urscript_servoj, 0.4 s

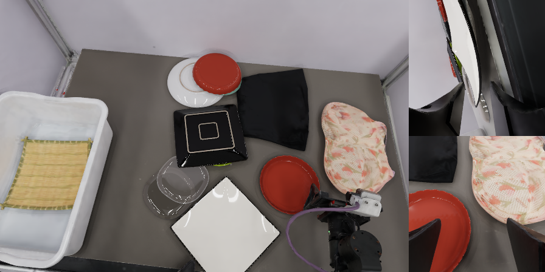R joints 2 77 2 65 10 3, 312 -319 80, 97 -13 -20, -13 -99 -2, 89. L joints -106 104 13 51 -55 58, 88 33 30, 67 -64 -37, -25 28 -93, 36. Camera 124 4 770, 41 4 -91, 10 -99 1
servoj([0.0265, 1.3426, 0.0273, 1.1386, 0.1691, 0.0460]) # right
rq_move(0) # right
servoj([-1.8464, 1.8111, 0.2205, 0.8917, -0.9655, 1.0045]) # left
rq_move(153) # left

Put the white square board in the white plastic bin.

servoj([-1.8600, 1.8259, 0.2085, 0.9627, -1.0350, 1.0026]) # left
rq_move(152) # left
